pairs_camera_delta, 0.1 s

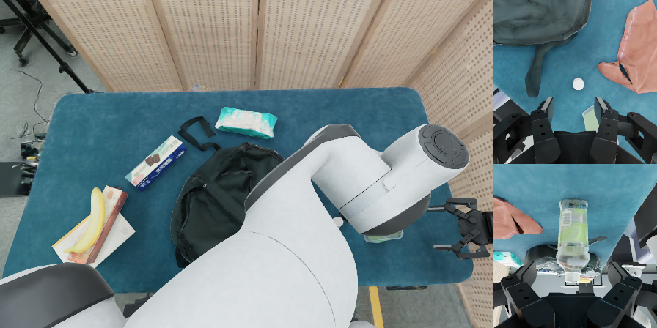R 481 165 681, -81 14 57, -10 92 -37, 85. L 258 98 646, 1 37 93, 68 -69 27, 50. Camera 856, -1 -38 -93

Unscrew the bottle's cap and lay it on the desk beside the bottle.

done
